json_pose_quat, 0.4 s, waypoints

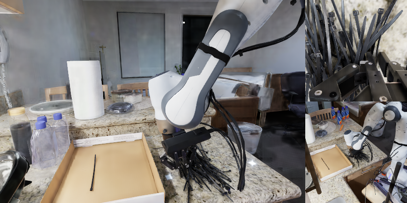R 409 119 19, -8 -20 -98, 18 96 -21, 15. Camera 9 422 394, 87 -43 -24, -45 -90 -2
{"arm": {"position": [0.409, 0.119, 0.019], "rotation": [0.033, -0.094, -0.990, 0.103], "gripper": 0.015}}

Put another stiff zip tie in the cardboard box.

{"arm": {"gripper": 0.000}}
